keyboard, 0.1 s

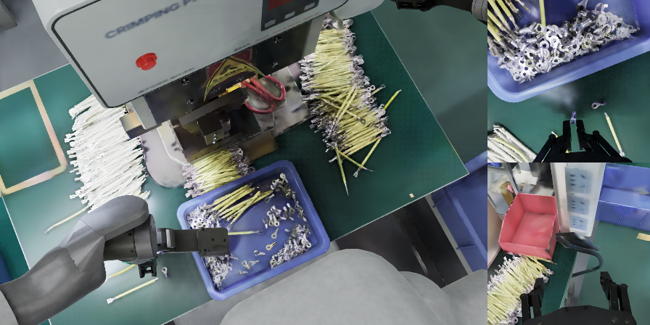R 275 917 521, -62 56 55, 66 0 75, 72. L -156 1039 80, 0 100 1, 8 0 -100, 8. Camera 1061, 0 98 22, 100 0 0

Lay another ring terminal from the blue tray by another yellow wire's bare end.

L> a1 f2 x8
